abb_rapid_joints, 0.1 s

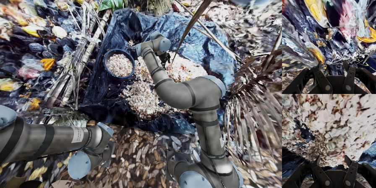R joints -66 -153 -34 -105 67 -35, 798 -188 150, -16 -49 -85, 90 -43 9, 88. L joints -20 -99 -79 -93 84 0, 341 749 437, 10 -5 -99, 93 -34 11, 79. Camera 228 -40 803, 36 11 -93, 13 -99 -7
T_ROB_R: MoveAbsJ [-66.3,-152.8,-34.0,-104.9,67.1,-34.9], vmax, fine, tool0;
T_ROB_R: g_MoveTo 87.5;
T_ROB_L: MoveAbsJ [-19.6,-99.2,-78.7,-93.0,83.7,0.4], vmax, fine, tool0;
T_ROB_L: g_MoveTo 79.3;

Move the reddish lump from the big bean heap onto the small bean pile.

T_ROB_R: MoveAbsJ [-67.6,-155.6,-29.9,-107.0,67.8,-37.3], vmax, fine, tool0;
T_ROB_R: g_MoveTo 87.6;
T_ROB_L: g_MoveTo 79.8;
